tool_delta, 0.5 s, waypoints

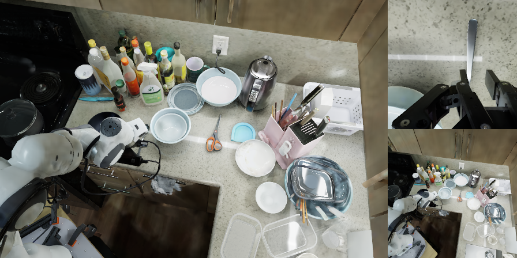R -263 1160 528, 5 97 24, -98 1 19, 29. Camera 1223, -1 89 46, 100 1 0

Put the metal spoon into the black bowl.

R493498550499499500501
